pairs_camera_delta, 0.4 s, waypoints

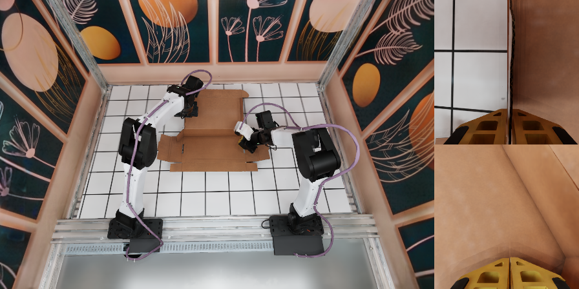R 107 -8 1078, -58 14 80, 42 -79 45, 0. L -142 -142 1061, -15 8 98, 99 3 15, 2. Camera 965, 0 -49 -87

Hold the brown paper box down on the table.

R: position x=-1 y=+17 z=+14 rotation rx=-1.2 ry=-0.3 rz=-1.0 | L: position x=+1 y=+7 z=+1 rotation rx=-1.2 ry=+0.5 rz=-0.4 grip=-2
